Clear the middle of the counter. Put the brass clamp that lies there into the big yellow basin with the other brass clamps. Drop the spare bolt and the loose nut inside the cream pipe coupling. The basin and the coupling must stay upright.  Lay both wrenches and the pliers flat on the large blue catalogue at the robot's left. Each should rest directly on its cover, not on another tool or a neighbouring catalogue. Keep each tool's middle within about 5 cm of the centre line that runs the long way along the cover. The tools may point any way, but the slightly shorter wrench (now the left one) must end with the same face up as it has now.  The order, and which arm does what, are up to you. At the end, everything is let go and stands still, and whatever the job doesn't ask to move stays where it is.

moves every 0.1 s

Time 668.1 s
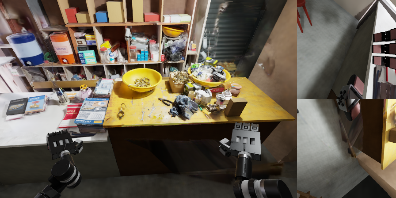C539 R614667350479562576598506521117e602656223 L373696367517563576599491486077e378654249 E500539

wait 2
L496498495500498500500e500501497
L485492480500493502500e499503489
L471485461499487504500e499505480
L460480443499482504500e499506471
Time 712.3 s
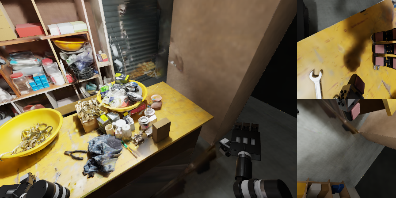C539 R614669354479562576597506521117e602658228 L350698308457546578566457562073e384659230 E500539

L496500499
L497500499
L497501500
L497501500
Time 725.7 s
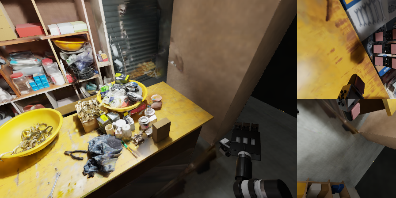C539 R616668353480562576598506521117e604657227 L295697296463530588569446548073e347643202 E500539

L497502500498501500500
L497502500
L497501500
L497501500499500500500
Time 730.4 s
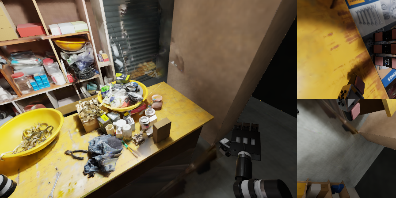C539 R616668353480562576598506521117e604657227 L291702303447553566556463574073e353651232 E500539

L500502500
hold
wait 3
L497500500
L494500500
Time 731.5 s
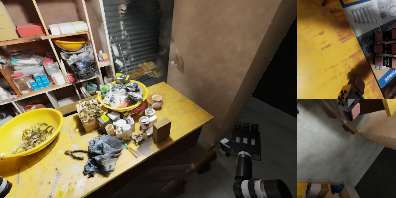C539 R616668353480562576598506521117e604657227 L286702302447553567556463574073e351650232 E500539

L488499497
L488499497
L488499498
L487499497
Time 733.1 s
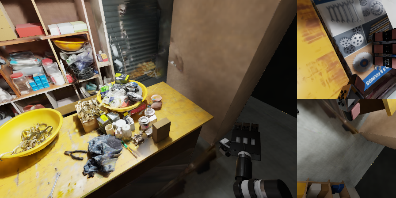C539 R616668353480562576598506521117e604657227 L269700299447553566556463574073e342645229 E500539

L495499499
L495499499
L496500499
L497500499
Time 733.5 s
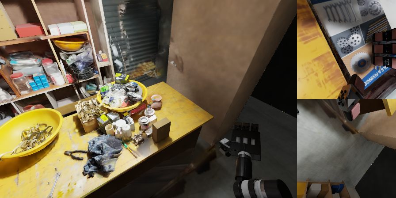C539 R616668353480562576598506521117e604657227 L267700299447553566556463574073e341645229 E500539

L497500499
L497500499
L497500499
L497500499
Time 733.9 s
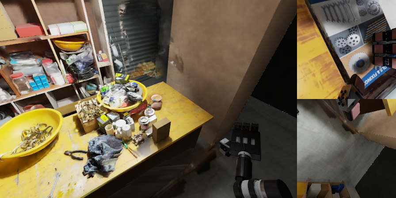C539 R616668353480562576598506521117e604657227 L266700298447553566556463574073e341644229 E500539

L497500499
L497500499
L498500499
L498500499
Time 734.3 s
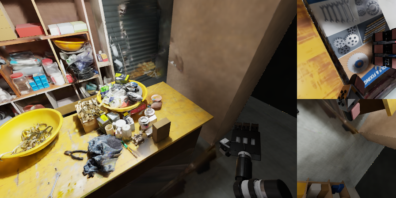C539 R616668353480562576598506521117e604657227 L265700298447553566556463574073e340644229 E500539

L497500500
L497500500
L498500499
L498500499
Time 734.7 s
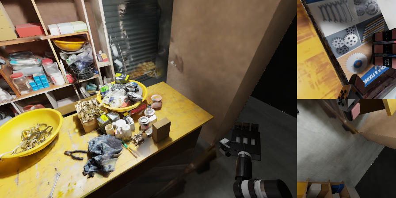C539 R616668353480562576598506521117e604657227 L264700298447553566556463574073e340644229 E500539

L497500499
L498500499
hold
hold
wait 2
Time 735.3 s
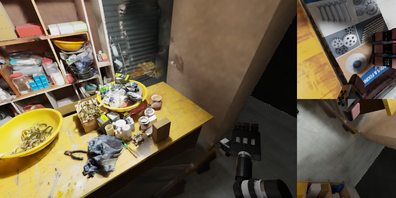C539 R616668353480562576598506521117e604657227 L263700298447553566556463574073e340644228 E500539

L501494500500500500460
L502488500500500500460
L501487501500500500496
L501487501500500500492
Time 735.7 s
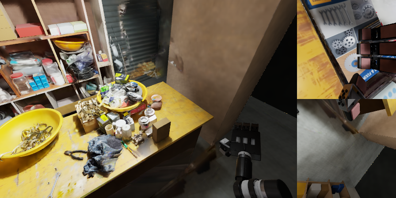C539 R616668353480562576598506521117e604657227 L264695298447553566556463574025e339643228 E500539

L501487500
L500492500
L500498500
hold
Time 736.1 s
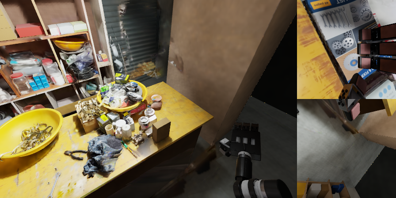C539 R616668353480562576598506521117e604657227 L264692298447553566556463574026e339643228 E500539

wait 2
L515504506497501500500e507505507
L553510520491504500500e526517522
L597508540486509501500e547526539
L624493554486512502500e561525550
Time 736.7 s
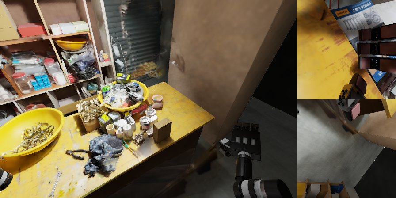C539 R616668353480562576598506521117e604657227 L294694309452564560563477574026e351649239 E500539

L629474557490513504500e564517553
L612465549496511504500e556508547
L573472530499508503500e537502530
L528489512500503500500e514500511
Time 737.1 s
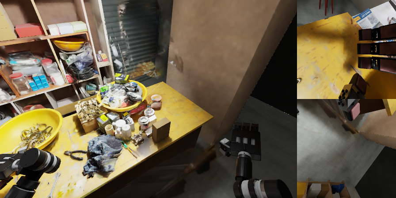C539 R614669354479562576598506521117e602658228 L330683327457566561573486567026e369654256 E500539

L505498502
L500500500
hold
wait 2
L517513500500503503500e514505494
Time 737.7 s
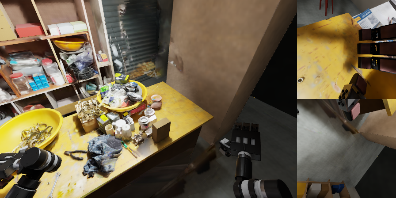C539 R614669354479562576597506521117e602658228 L332684327457566562574486566026e372654256 E500539

L558537500500512510500e545511482
L593546499501521514500e565512472
L582532498502519510500e553507476
L539513497500508503500e524502489
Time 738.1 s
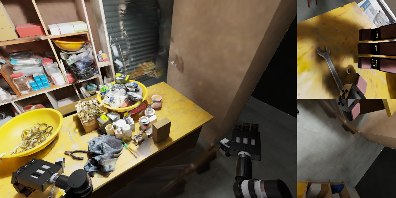C539 R616668353480562576598506521117e604657227 L363697328463558573588497547026e393657248 E500539

L506503498
L500500500
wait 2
L499502499
L499504499
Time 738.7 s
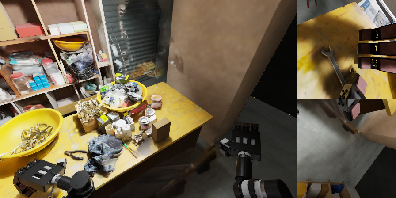C539 R616668353480562576598506521117e604657227 L364698327463558573588497547026e394657247 E500539

L499504499
L499503499
L499503499
L500503499
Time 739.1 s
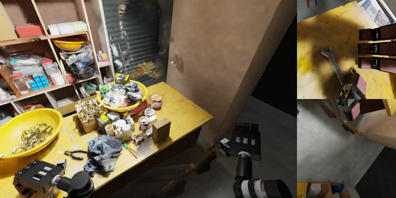C539 R616668353480562576598506521117e604657227 L364700327463558573588497547026e394657247 E500539

L500503499
L500502500
L500502500
L500503500
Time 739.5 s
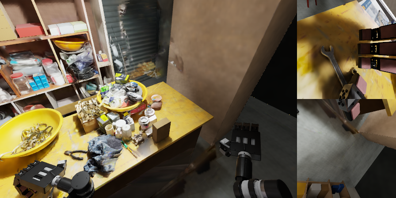C539 R616668353480562576598506521117e604657227 L363701327463558573588498547026e394657247 E500539

L501503500
L501502500
L500502500
L500503500
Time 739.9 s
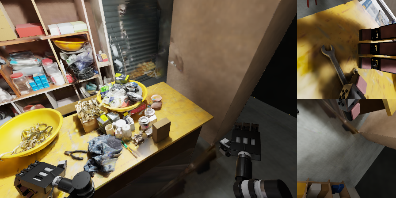C539 R616668353480562576598506521117e604657227 L363702327463558573588498547026e394657247 E500539

L500503500
L500502500
hold
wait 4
L501501497
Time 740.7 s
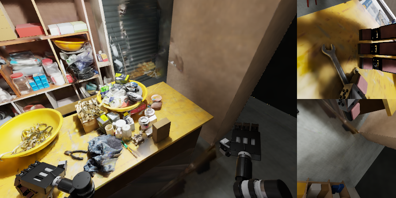C539 R616668353480562576598506521117e604657227 L364702327463558573588497547026e395657247 E500539

L502501493
L503500492
L504500493
L506501496
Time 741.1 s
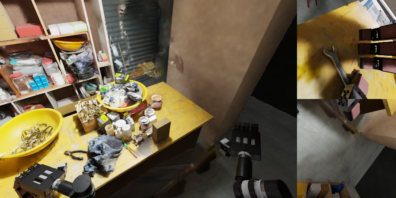C539 R616668353480562576598506521117e604657227 L365702324463558573588497547026e395658245 E500539

L508501499
L508500501
L504500501
L504500500
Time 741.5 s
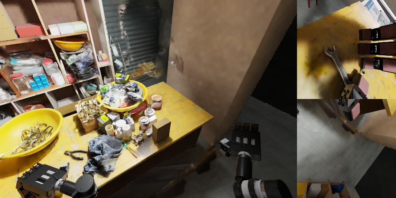C539 R616668353480562576598506521117e604657227 L368702324463558573588497547026e397657246 E500539

L505500500
L505500500
L505500500
L504501501
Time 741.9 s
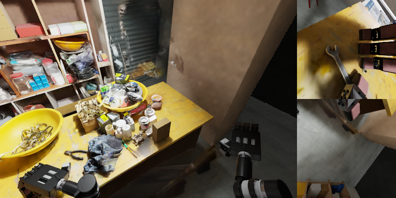C539 R616668353480562576598506521117e604657227 L370702324463558573588498547026e398657246 E500539

L503501501
L502498500
L501496500
L499493500
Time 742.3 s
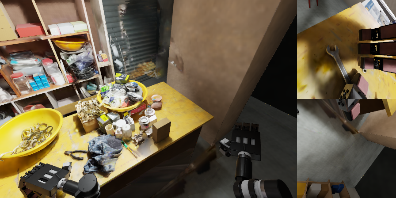C539 R616668353480562576598506521117e604657227 L370701324464558573589498546026e399657247 E500539

L497490500
L498494500
hold
hold
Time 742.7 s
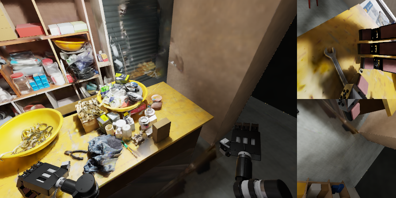C539 R616668353480562576598506521117e604657227 L370699324463558573589497546026e398657246 E500539

hold
L497497501500500500540
L493493503500500500540
L494496503500500500540
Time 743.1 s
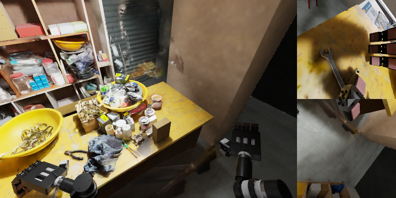C539 R616668353480562576598506521117e604657227 L368697325463558573589498546076e396657246 E500539

L496499502500500500533
L496500502500500500513
L497500501
L498500501
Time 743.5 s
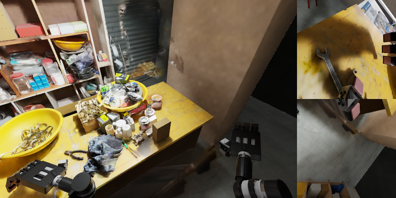C539 R616668353480562576598506521117e604657227 L367697326463558573589498546100e395657246 E500539

L498500501
L497500501
L497500501
L498500501
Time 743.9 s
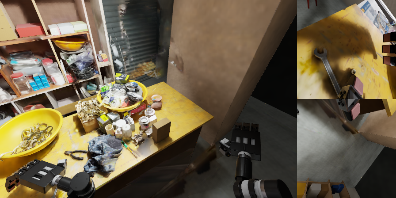C539 R616668353480562576598506521117e604657227 L365697326463558573589498546100e395657246 E500539

L498500501
L498500501
L498500501
L498500501
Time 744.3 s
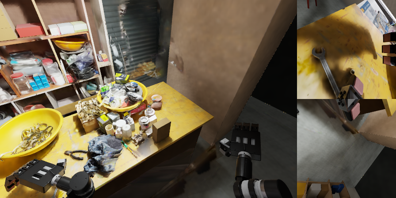C539 R616668353480562576598506521117e604657227 L365697326463558573589498546100e394657246 E500539

L498500501
L498500501
L498500501
hold
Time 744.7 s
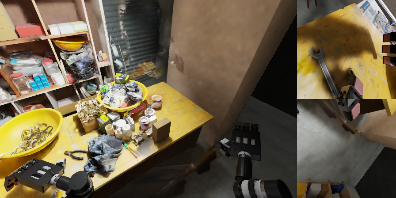C539 R616668353480562576598506521117e604657227 L364697327463558573589498546100e394657247 E500539

hold
hold
hold
L500500500500500500460
L500500500500500500460
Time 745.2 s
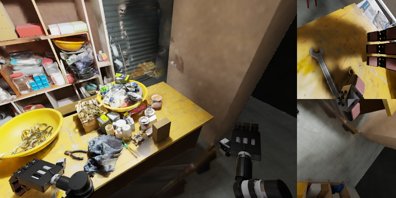C539 R616668353480562576598506521117e604657227 L364697327463558573589498546058e394657247 E500539

L500501500500500500471
L500501500500500500466
hold
hold
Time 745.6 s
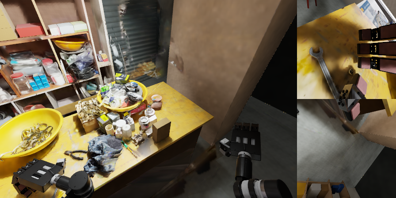C539 R616668353480562576598506521117e604657227 L364697327463558573589498546026e394657247 E500539

hold
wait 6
L500502500
L500504500
L500504500
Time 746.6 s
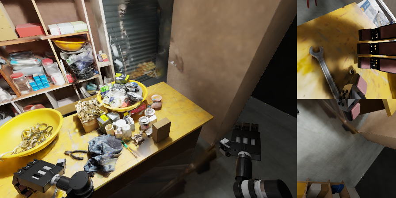C539 R616668353480562576598506521117e604657227 L364698327463558573589498546026e394657247 E500539

L500504500
L500504500
L500504500
L500503500
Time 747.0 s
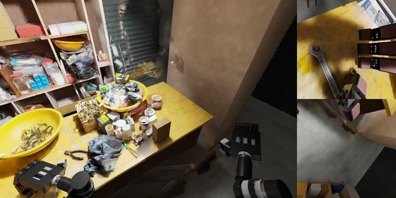C539 R616668353480562576598506521117e604657227 L364700327463558573589498546026e394657247 E500539

hold
L500502500
L500503500
L500503500
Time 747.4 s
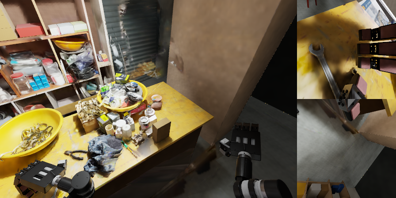C539 R616668353480562576598506521117e604657227 L364700327463558573589498546026e394657247 E500539

L500502500
L500502499
L500503499
L500503500
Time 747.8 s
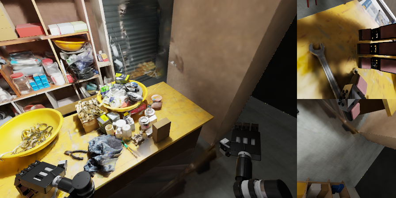C539 R616668353480562576598506521117e604657227 L364701327463558573589498546026e395657248 E500539

L500502500
L500502500
L500503500
hold
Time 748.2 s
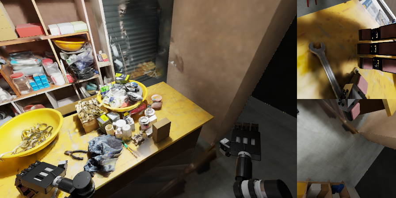C539 R616668353480562576598506521117e604657227 L364702327463558573589497546026e395657248 E500539

hold
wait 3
L500501499500500498500
L500501498501500496500
L500500497501500497500
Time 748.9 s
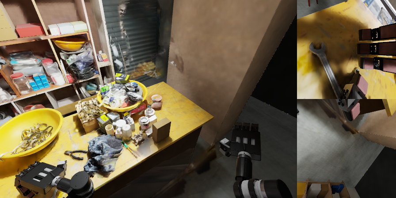C539 R616668353480562576598506521117e604657227 L364702327466559573588494546026e394657247 E500539

L499501498
L499503499
L500503500
hold
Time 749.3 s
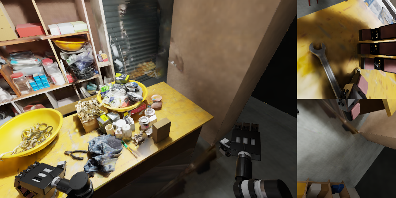C539 R616668353480562576598506521117e604657227 L364703327466558574588494546026e394657246 E500539

hold
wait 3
L500501499500500500494
L500501499500500500494
hold
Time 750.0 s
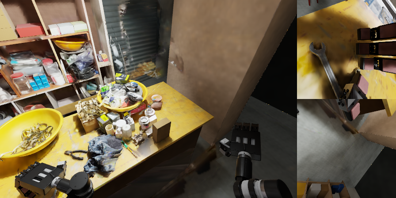C539 R616668353480562576598506521117e604657227 L364703327466558574588493546021e394657246 E500539

hold
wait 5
L500500499500500500494
L500500499500500500494
hold
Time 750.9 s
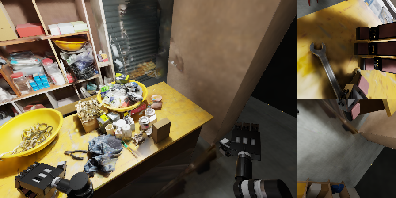C539 R616668353480562576598506521117e604657227 L364703326466558574588493546015e394657246 E500539

hold
hold
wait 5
L499495500500500500540
L499489500500500500540
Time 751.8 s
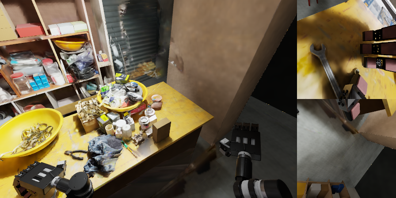C539 R616668353480562576598506521117e604657227 L364701326466558574589494546047e393657246 E500539

L499491500500500500540
L499491501499500502540
L499488502499500504527
L500493502500500503509
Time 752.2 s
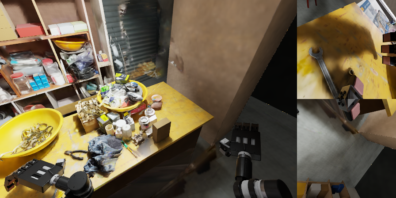C539 R616668353480562576598506521117e604657227 L364697327464558573589497546099e393657246 E500539

hold
hold
hold
hold
L500500499500500500460
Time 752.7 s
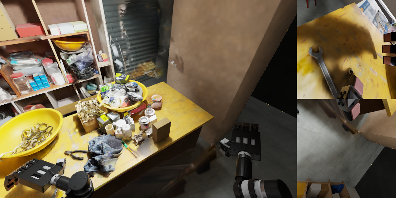C539 R616668353480562576598506521117e604657227 L364697327464558573589498546078e393657247 E500539

L500500499500500500460
L500500500500500500471
L500500500500500500466
hold
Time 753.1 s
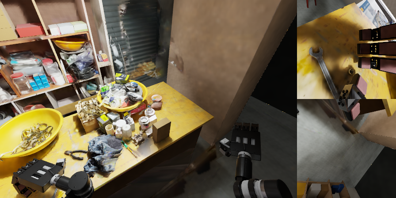C539 R616668353480562576598506521117e604657227 L364697327464558573589498546027e393657246 E500539

hold
hold
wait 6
L500502500
L500504500
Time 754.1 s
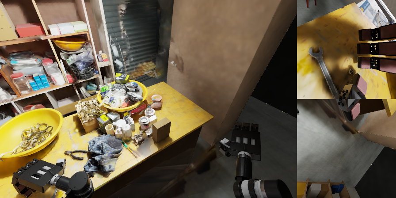C539 R616668353480562576598506521117e604657227 L364697327464558573589498546026e393657246 E500539

L500505500
L500504500
L500504500
L500503500
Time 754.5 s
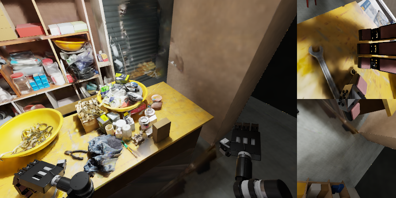C539 R616668353480562576598506521117e604657227 L364699327464558573589498546026e394657247 E500539

L500502500
L500502500
L500502500
L500503500
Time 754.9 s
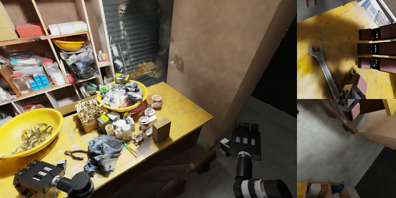C539 R616668353480562576598506521117e604657227 L364700327464558573589498546026e394657247 E500539

L500503500
L500502500
L500502501
L500503501
